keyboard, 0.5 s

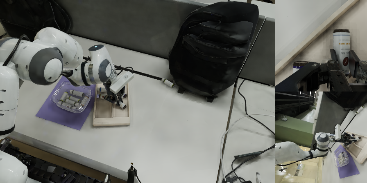R -98 1120 768, 26 94 -21, -64 1 -77, 22. Camera 1147, 0 80 60, 100 0 0

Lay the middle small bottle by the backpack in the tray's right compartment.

> x21
